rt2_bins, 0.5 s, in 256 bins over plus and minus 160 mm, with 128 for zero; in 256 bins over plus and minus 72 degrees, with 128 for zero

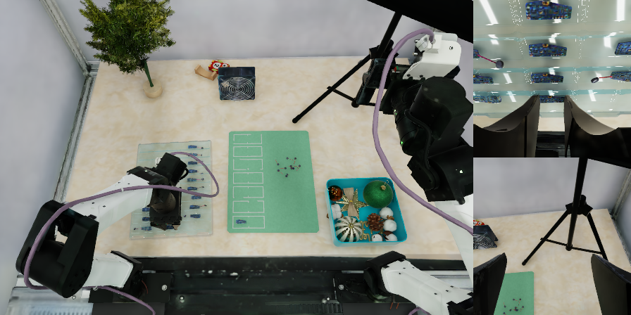R 315 -265 424, 99 -7 -11, -8 -100 -4, 86. L 165 220 16, 13 1 -99, 3 -100 0, 27. Camera -155 16 959, 49 2 -87, 0 -100 -2

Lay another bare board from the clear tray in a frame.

0 128 128 128 128 128 128 0 132 118 154 128 128 128 195
